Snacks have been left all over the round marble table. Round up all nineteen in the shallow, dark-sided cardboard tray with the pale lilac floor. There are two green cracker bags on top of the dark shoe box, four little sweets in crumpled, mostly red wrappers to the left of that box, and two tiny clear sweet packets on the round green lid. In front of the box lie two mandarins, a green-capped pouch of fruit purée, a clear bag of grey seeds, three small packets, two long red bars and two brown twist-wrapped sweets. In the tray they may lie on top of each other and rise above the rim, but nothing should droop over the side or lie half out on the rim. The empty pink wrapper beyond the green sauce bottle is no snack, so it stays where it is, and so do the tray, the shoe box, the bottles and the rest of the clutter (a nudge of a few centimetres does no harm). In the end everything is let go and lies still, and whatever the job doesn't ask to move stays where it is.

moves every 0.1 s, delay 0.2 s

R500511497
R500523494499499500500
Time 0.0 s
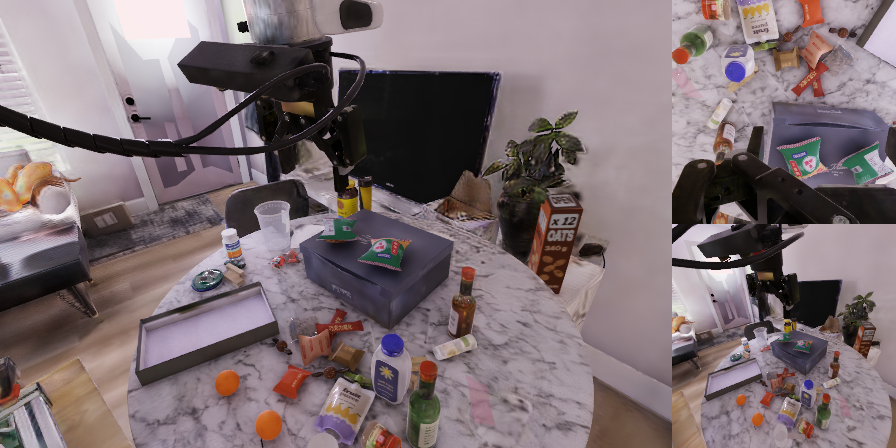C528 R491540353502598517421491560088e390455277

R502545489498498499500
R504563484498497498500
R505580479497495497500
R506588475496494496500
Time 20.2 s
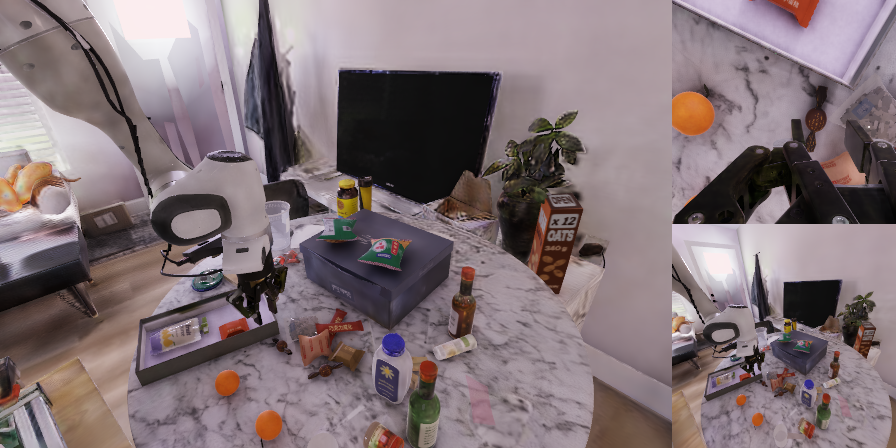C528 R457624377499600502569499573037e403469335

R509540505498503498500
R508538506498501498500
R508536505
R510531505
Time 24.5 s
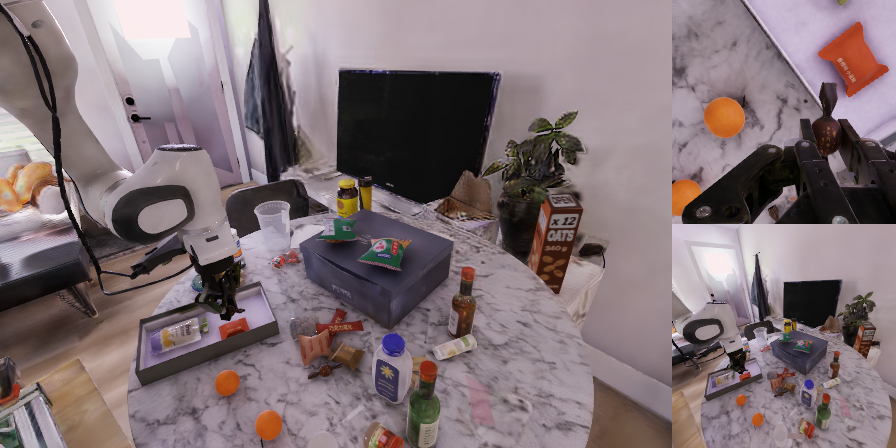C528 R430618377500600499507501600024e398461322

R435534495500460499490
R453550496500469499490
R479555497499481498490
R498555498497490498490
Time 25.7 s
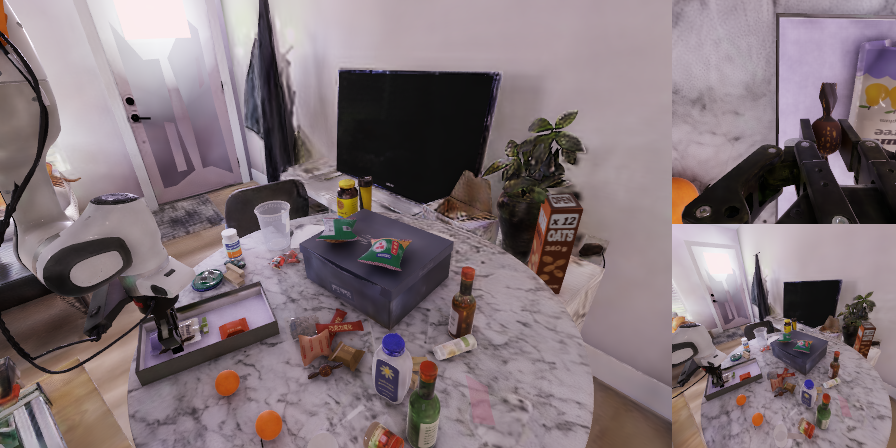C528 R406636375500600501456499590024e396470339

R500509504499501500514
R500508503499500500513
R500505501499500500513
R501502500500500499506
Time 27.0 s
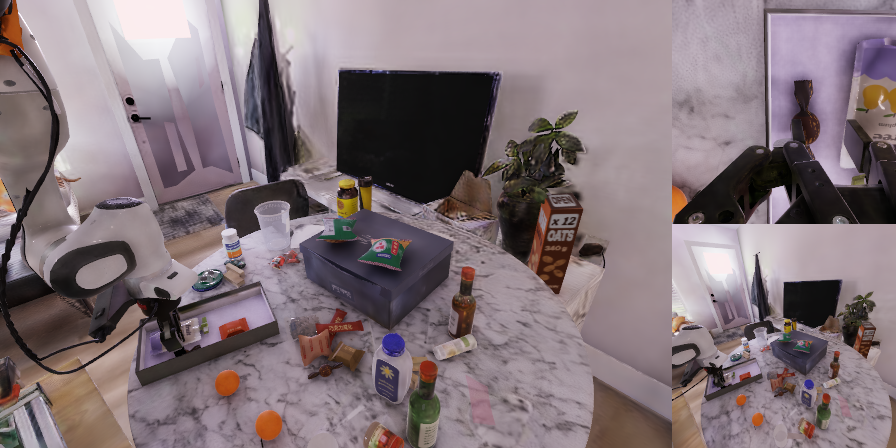C528 R406639376500600500456500590036e395473342

R500498499
R499498499
R499486499
R499474499
R516461494499503501500
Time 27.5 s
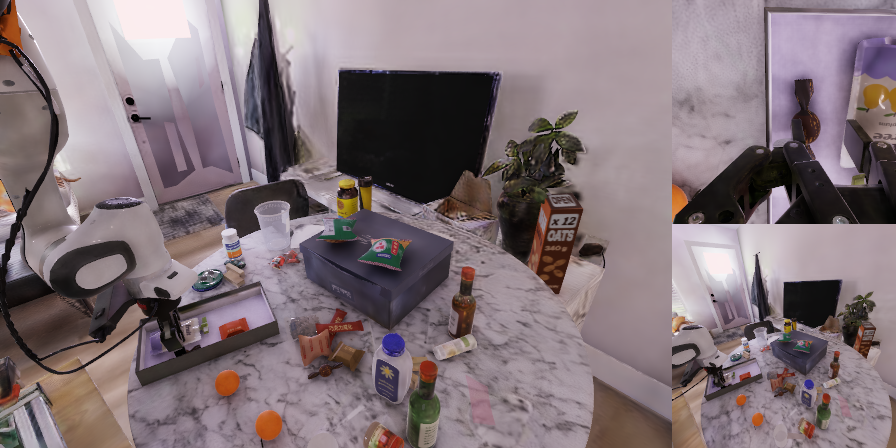C528 R406639376501600500456500590036e394471340

R530453489499505503500
R552459483499509504500
R569469478499511504500
R580482475499513504500
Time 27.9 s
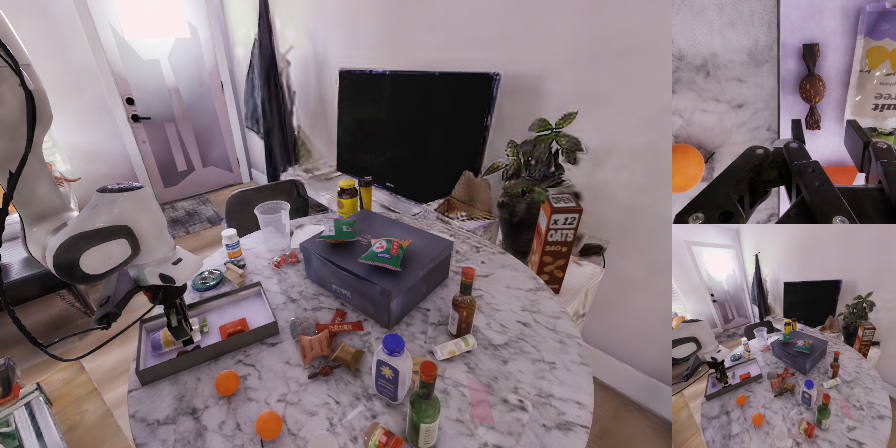C528 R416629376503600501459500591036e394467333

R585491475498512504500
R588497477498511503500
R590499483499511503500
R592501486499511503500
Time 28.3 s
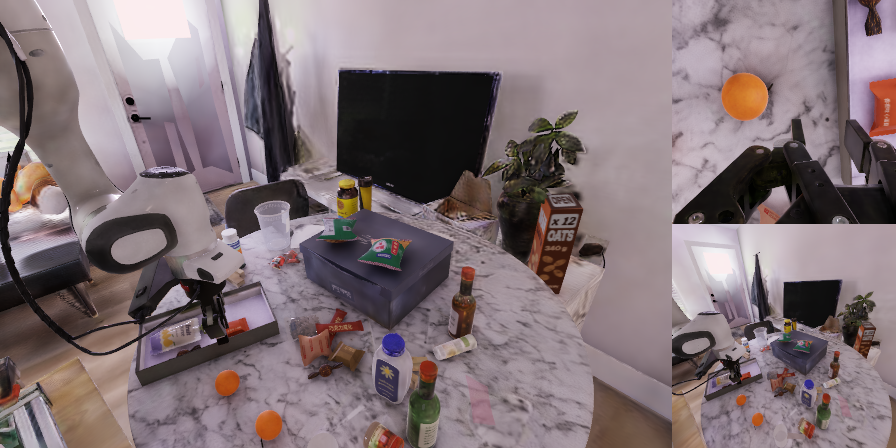C528 R442624368502600501473500596036e403463326

R594505487498511503500
R591510487498510502500
R589515488497509502500
R570522491497506502500
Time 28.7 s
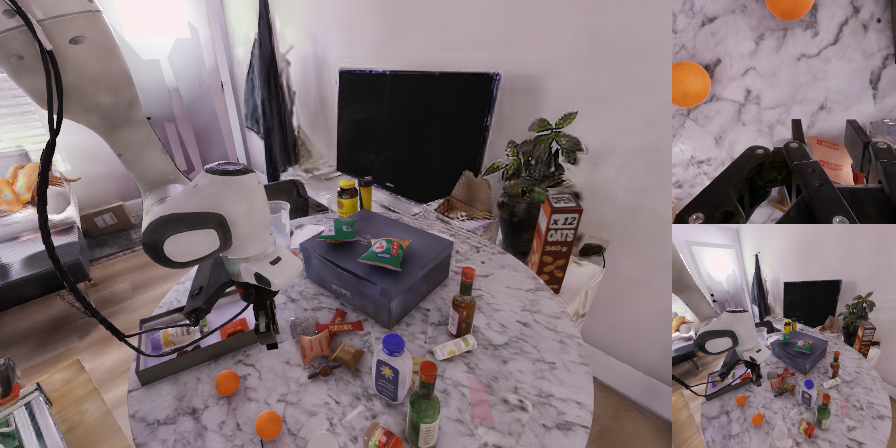C528 R469622362502600502486498599036e412465327

R553527494497503503500
R530525499498501503500
R514520503498499503500
R505515505499499503500
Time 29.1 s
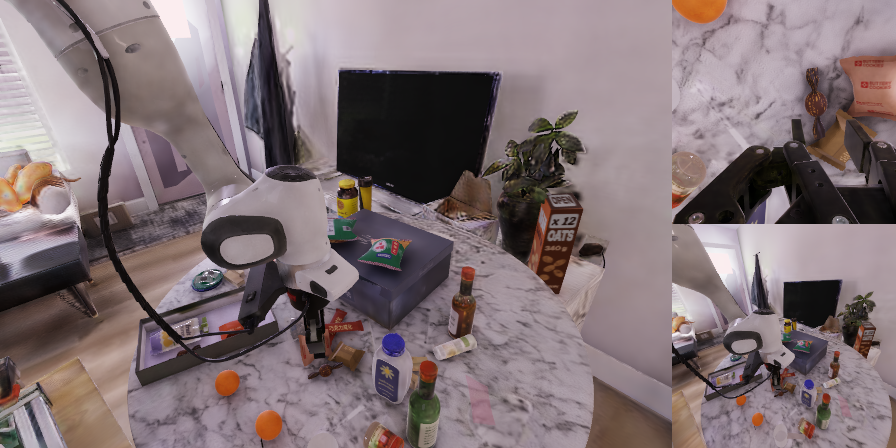C528 R487625358503600501493499600036e420470331

R501510505499499503500
R501507503500499503500
R502506502500499503500
R502506501
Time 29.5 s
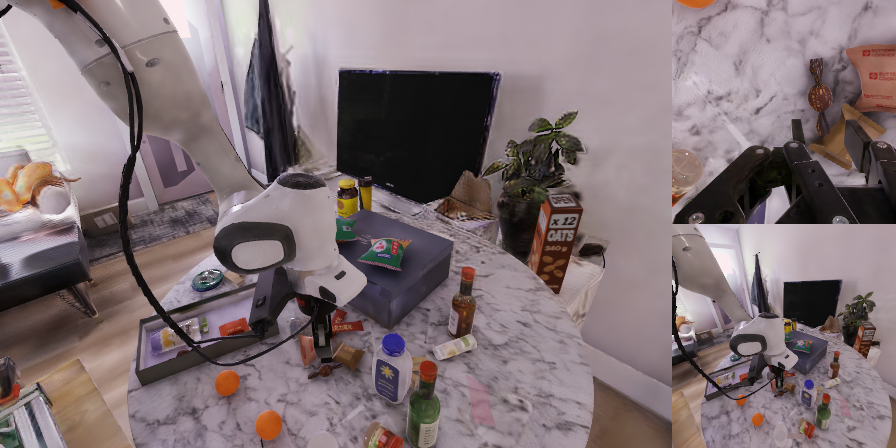C528 R488628359502600500493500600036e422472333

R503505500
R502504500
hold
hold
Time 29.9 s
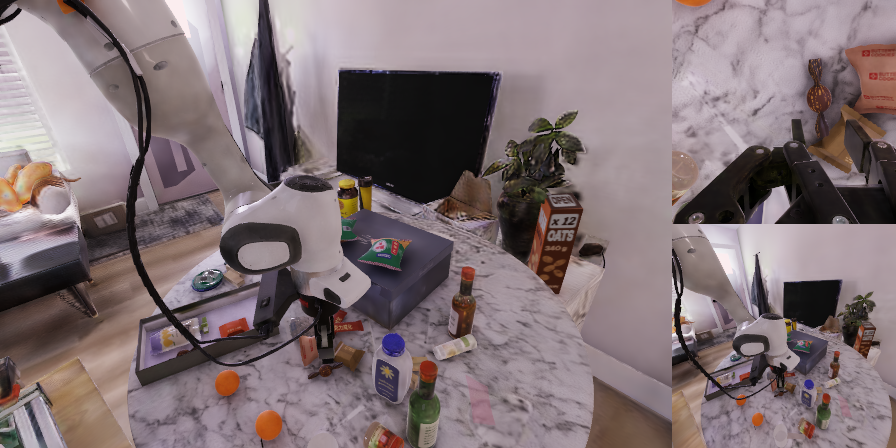C528 R488629359500600500492500600036e423473334

hold
R499498500
R499498499
R499498499
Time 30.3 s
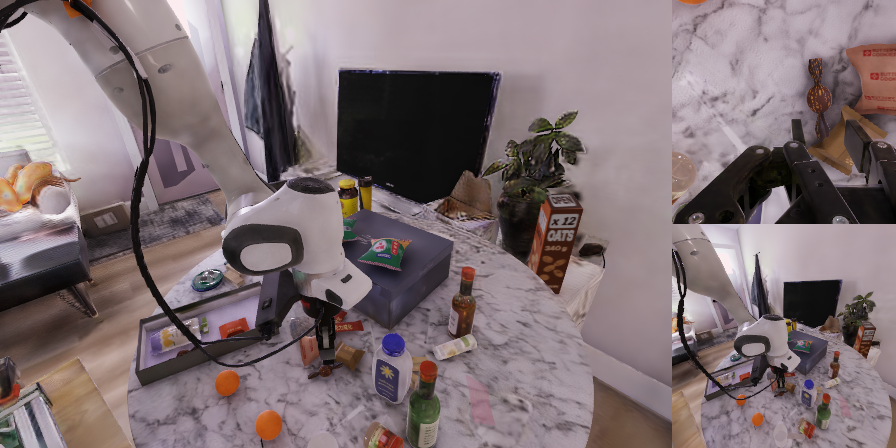C528 R488630360500600500492500600036e424474334

R499498499
R499498499
R499498499
R499498499
R494504502500495500500
R488510504500490500500
R488518504500487500500
R492525501500485499500
R499530498499488498500
R503533495499492498500
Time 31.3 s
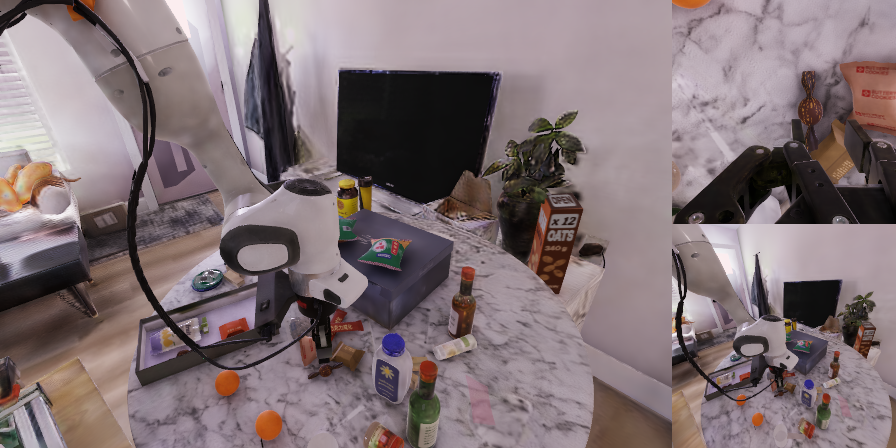C528 R485632362498600501481499598036e425475335

R506531497499496497500
R508529500500498497500
R508523502500499497500
R508518502
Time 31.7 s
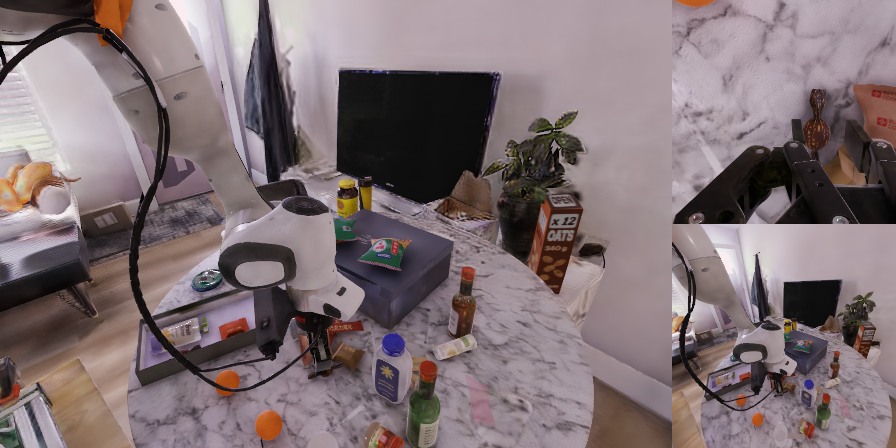C528 R483639360498600500475500597036e428479337

R508513502
R507509502
R507507502
R506506502
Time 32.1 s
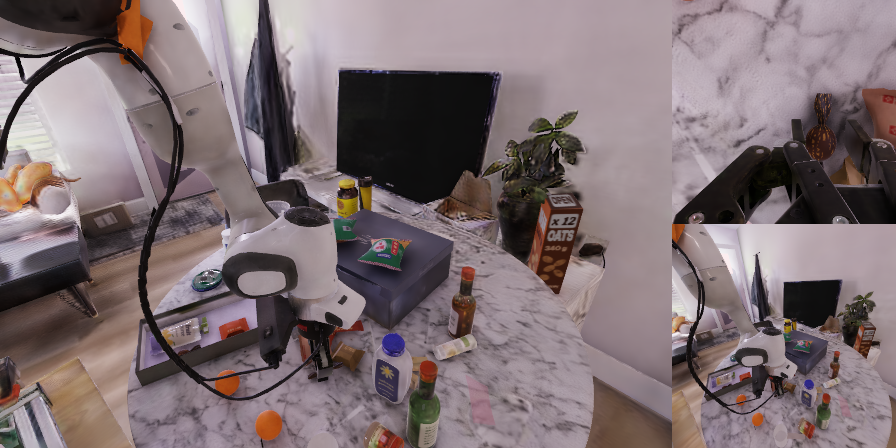C528 R484642360498600500474500597036e431481338

R506506502
R506506501
R505506500
R503504500
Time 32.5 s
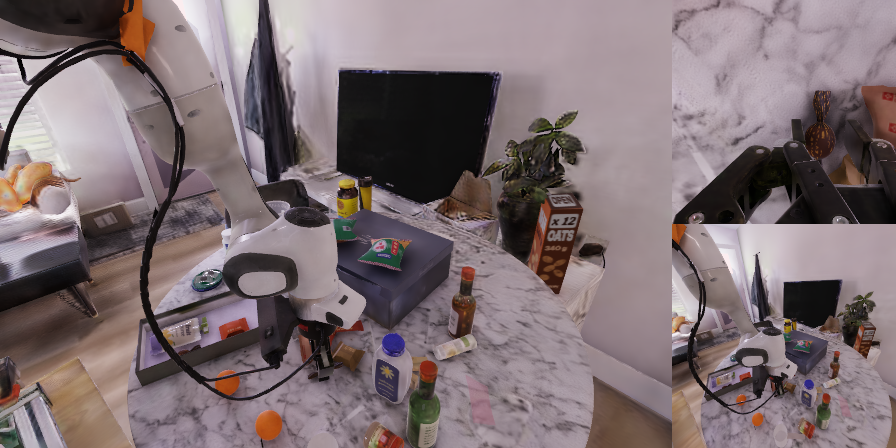C528 R485643361499600500474500597036e431482339

R502502500
hold
hold
hold
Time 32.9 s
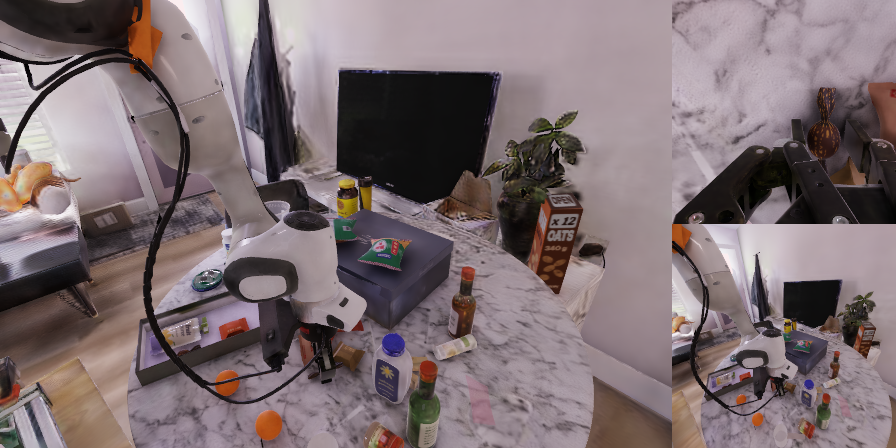C528 R485644361500600500474500597036e432483339

hold
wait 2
R499499500500500500464
R499499500500500500464
R499499500500500500467
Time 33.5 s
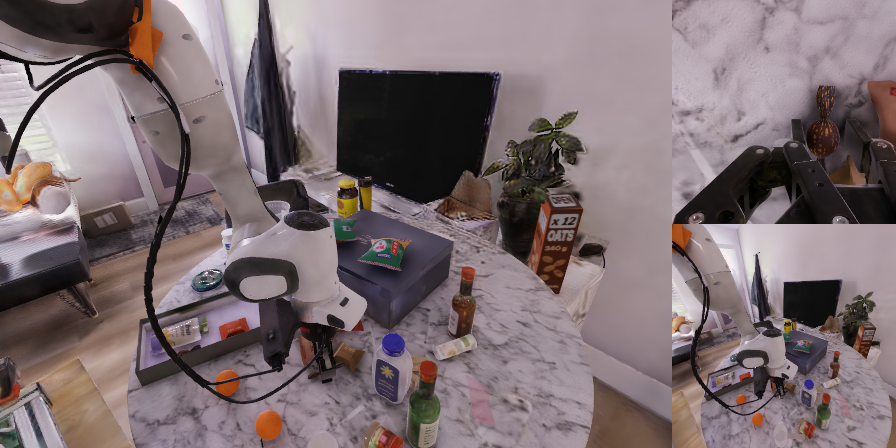C528 R486644361500600500474500597034e432483340

R499499500500500500476
R499499500500500500476
R499499500500500500476
R499487500
R499474500
R494452502
R485434503
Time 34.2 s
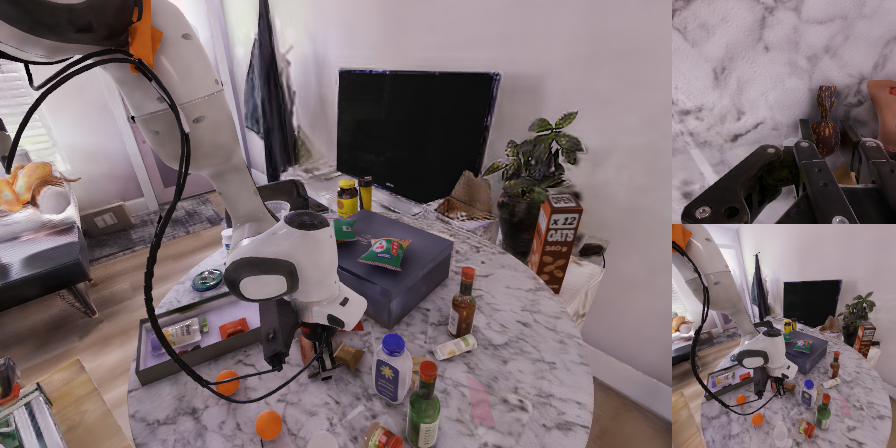C528 R487643361501600500474500597025e430481339

R461428512
R439429521500502504490
R418447528500502504490
R407464531499503504490
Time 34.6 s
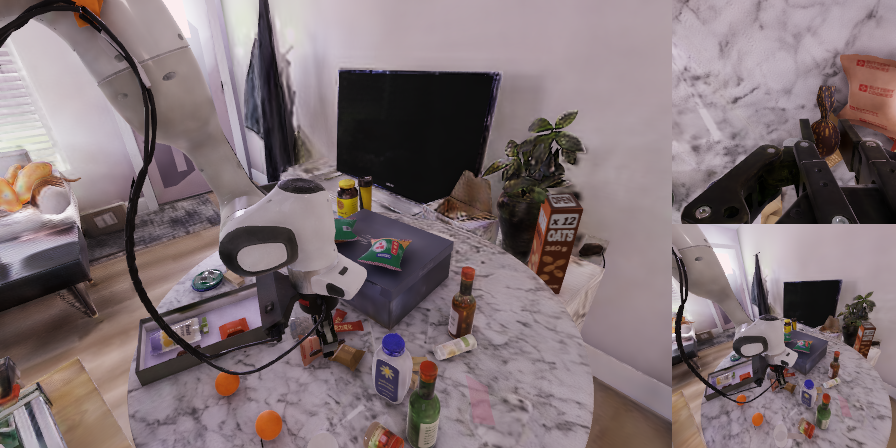C528 R484626366503600500472500596025e420472334

R404482530498503503490
R407493529498503503490
R413507528498503502490
R419516529498503501490
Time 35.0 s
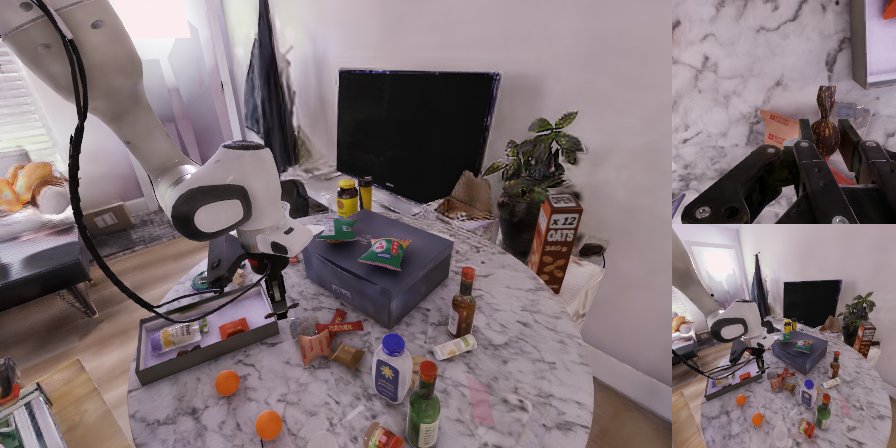C528 R457618380501600502472499596025e407464328

R439533523498503500490
R458548516498503499490
R482552507498504498490
R498549502497503498490
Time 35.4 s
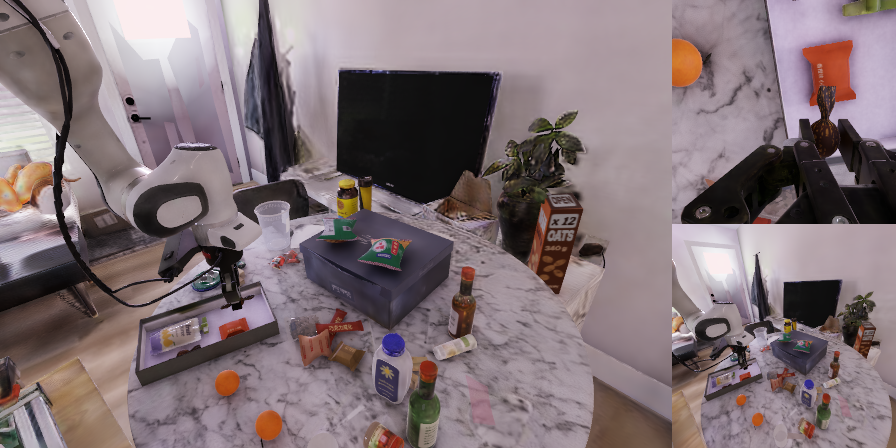C528 R434623389498600502471498596025e401466332

R506539502498502499490
R508529503
R507518504
R505510504
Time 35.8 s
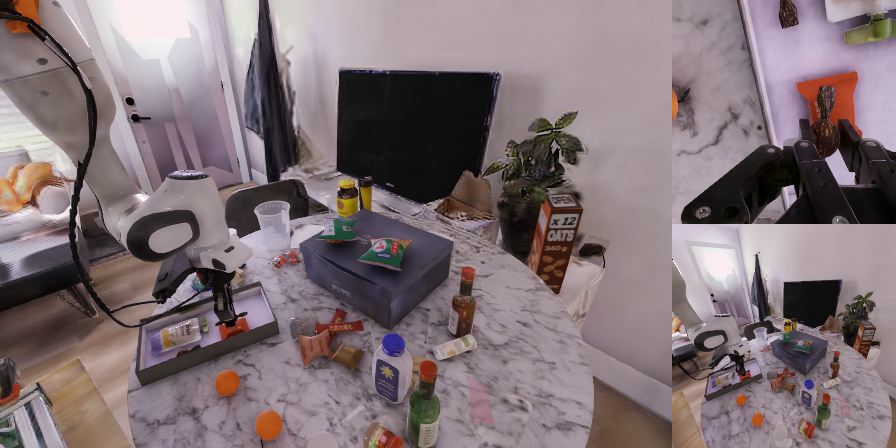C528 R432635389500600500474500596025e401472341

R503506504
R502504503
R501504503
R501504502
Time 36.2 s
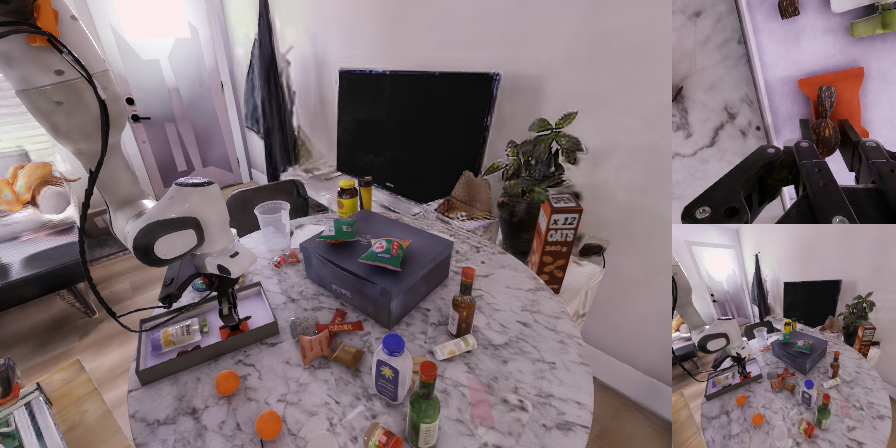C528 R433636389500600500474500596025e402474343

R501504501499500500514
R501504500499500500512
R501503500499500500512
R501502500500500500506
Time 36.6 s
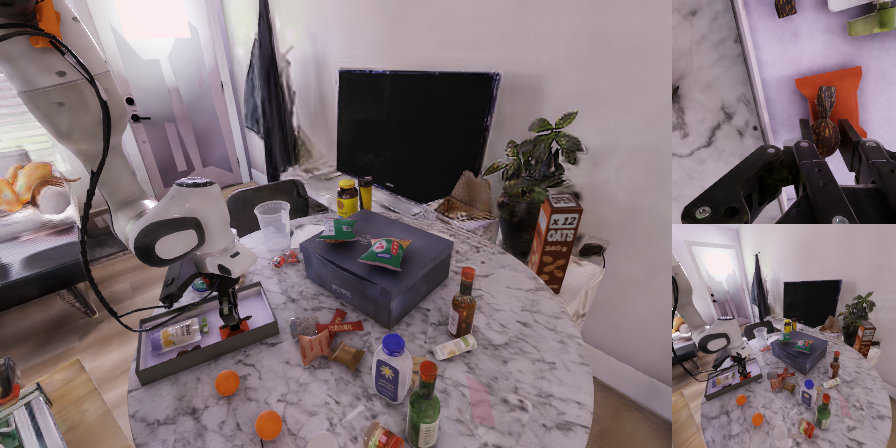C528 R433637390500600500474500596031e403475344

hold
hold
hold
hold
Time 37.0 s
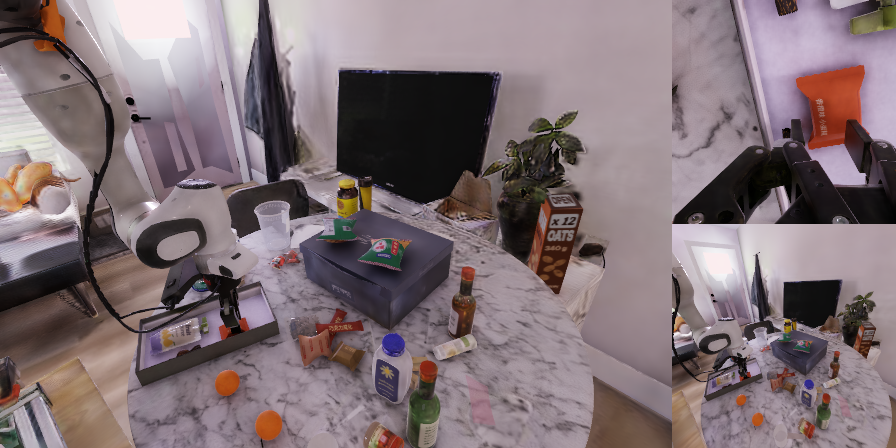C528 R434638390500600500474500596037e403476344

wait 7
R499486499
R499474499
R516459494500508500500
R531447485499514501500
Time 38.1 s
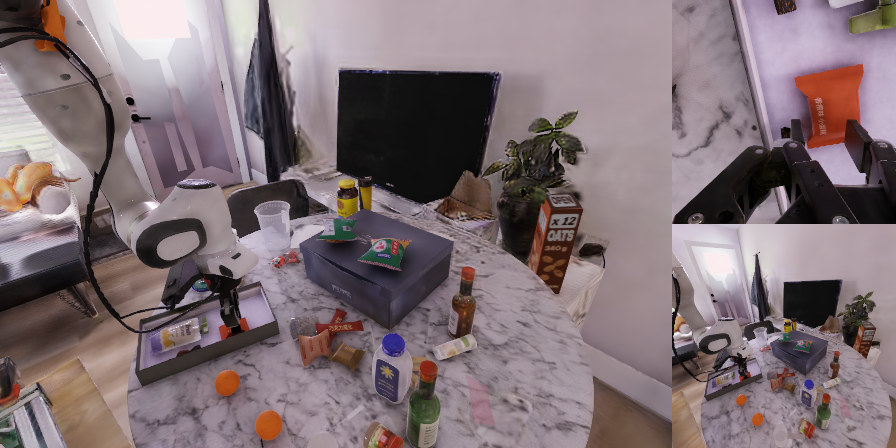C528 R434637391501600501474499596037e403474343

R552453474498524502500
R567462466498530503500
R576477462498535503500
R580489462498537503500
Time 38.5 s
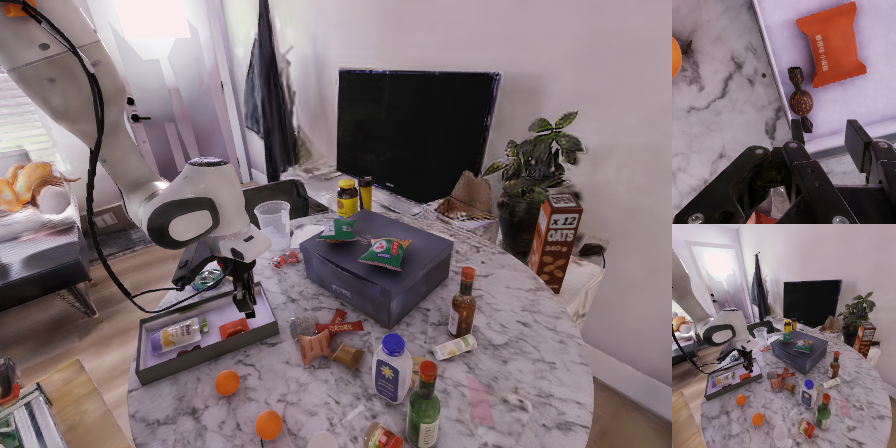C528 R450624388502600502491498600037e404470336

R582497467498537503523
R583503473498537503523
R580515478497533503520
R576526481497528502511
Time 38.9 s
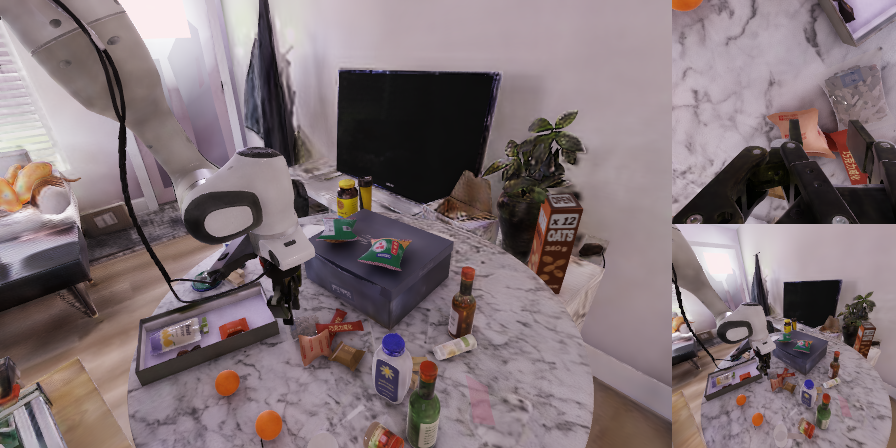C528 R476621375502600503526497596049e413470334

R555537488496519502500
R535544494496511502500
R514545502497505502500
R504542506498502502500
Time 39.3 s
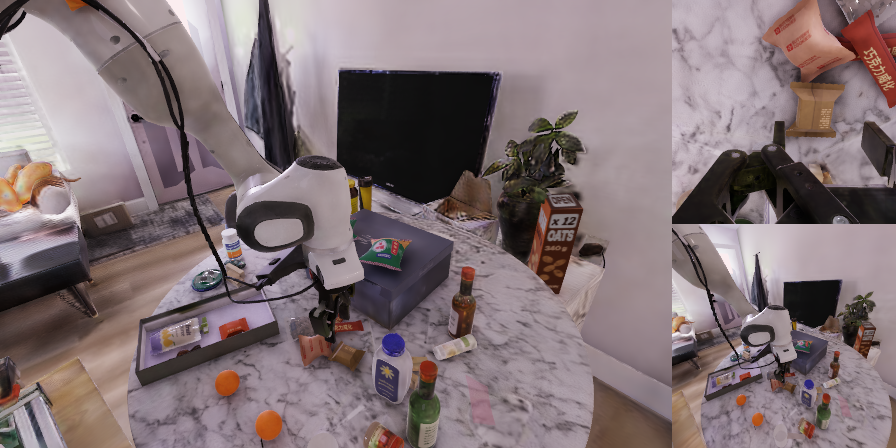C528 R496627368502600501547498588060e422476339

R502538507
R504534505
R505529503
R506524502
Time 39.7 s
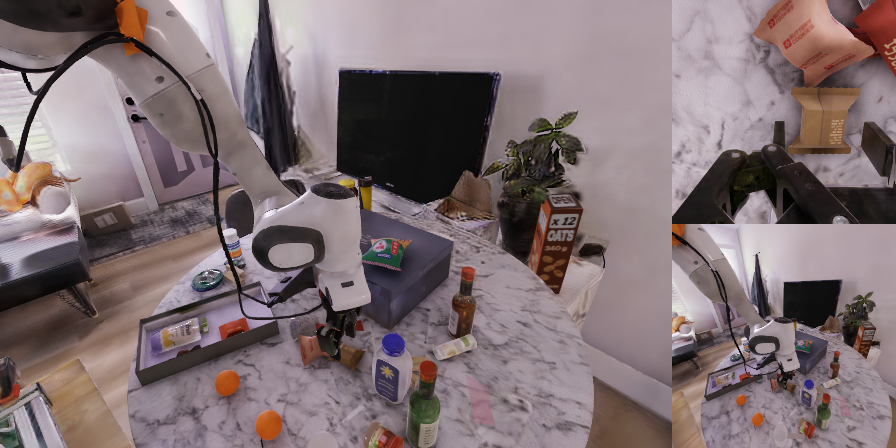C528 R495638369500600500549500587060e427484344

R506518502
R506513503
R505508503
R504505503
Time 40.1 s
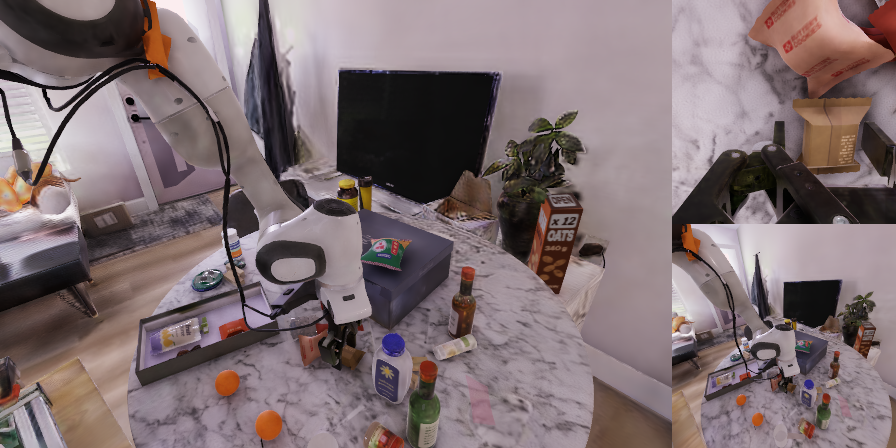C528 R496644369499600500549500587060e429488346

R503504503
R503503502
R503503502
R503503501
